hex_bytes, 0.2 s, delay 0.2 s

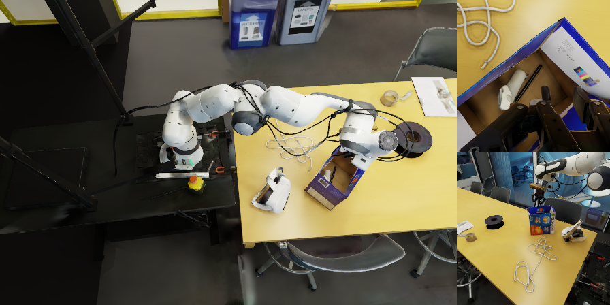R 553 1175 593, 7 94 34, 98 -13 17, 27. Camera 1449, 0 89 46, 100 0 0

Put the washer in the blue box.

8247E57617D97917E8AF8
